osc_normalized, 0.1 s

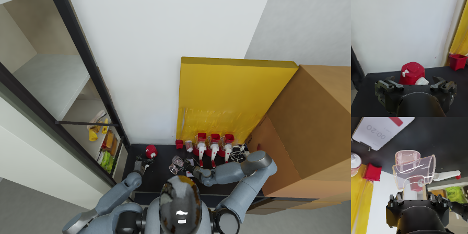R 417 -7 143, 56 71 -43, -78 62 1, 58. L 487 232 116, 86 -15 -49, -16 -99 0, 103. Camera -62 30 1275, 64 -2 -77, 1 -100 3

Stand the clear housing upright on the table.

[-0.006, -0.010, -0.024, 0.005, 0.004, -0.008, 0.67, 0.000, 0.000, 0.000, 0.000, 0.000, 0.000, -0.99]
